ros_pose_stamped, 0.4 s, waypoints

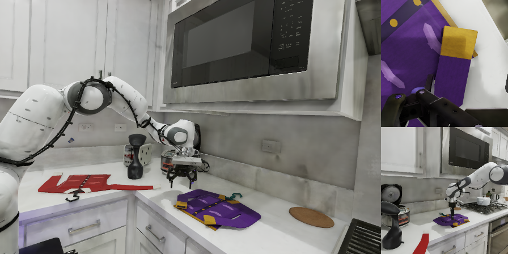R 652 -32 89, -3 0 -100, -79 61 3, 87. Camera 29 -705 440, 70 71 -4, 71 -70 7
pose: {position: {x: 0.6524, y: -0.0316, z: 0.0894}, orientation: {x: 0.442, y: -0.897, z: -0.010, w: 0.014}}
gripper: {position: 0.0870}

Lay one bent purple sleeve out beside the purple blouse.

pose: {position: {x: 0.6370, y: -0.0530, z: 0.0874}, orientation: {x: 0.384, y: -0.923, z: -0.001, w: 0.005}}
